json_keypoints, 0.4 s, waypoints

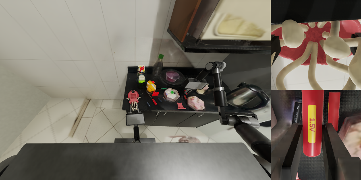R 582 -498 84, 0 0 -100, -8 -100 0, 13. L 471 8 24, 99 9 7, -9 100 0, 52. Base. Head 0 52. Camera 146 1 665, 63 -1 -78, 0 -100 0
{"right": {"points": [581.9, -498.2, 203.8, 583.2, -481.4, 83.8, 580.6, -514.1, 83.7]}, "left": {"points": [352.0, -2.5, 16.0, 468.1, 43.7, 24.3, 474.4, -27.9, 24.3]}, "base": [0.0, 0.0, 0.000], "head": [0.000, 0.900]}

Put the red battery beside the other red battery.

{"right": {"points": [601.8, -557.3, 179.8, 601.8, -547.8, 59.7, 601.5, -567.8, 59.8]}, "left": {"points": [351.9, -2.1, 17.5, 470.0, 23.3, 24.4, 472.6, -7.8, 24.3]}, "base": [0.0, 0.0, -0.002], "head": [0.000, 0.896]}
